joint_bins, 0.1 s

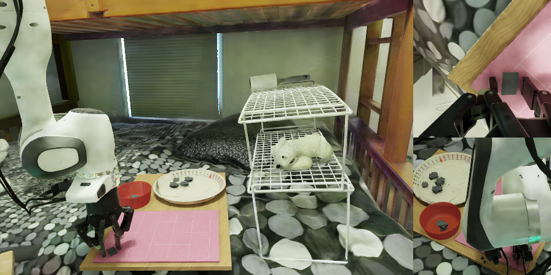R joints 33 14 -6 -163 25 178 84, 316 116 34, -1 0 -100, 99 13 -1, 35. Camera 225 -512 488, 50 82 -29, 85 -53 -4

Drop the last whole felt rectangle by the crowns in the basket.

128 128 128 128 128 128 128 104
